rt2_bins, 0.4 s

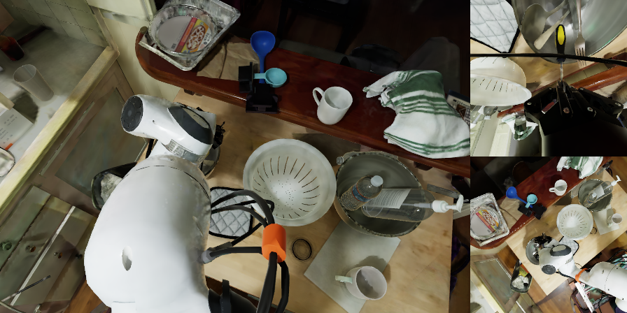R 536 293 185, 54 -18 -82, 47 88 12, 7. Camera 194 41 897, 37 21 -90, 51 -86 0

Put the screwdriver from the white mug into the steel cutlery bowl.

0 129 128 128 128 128 128 255
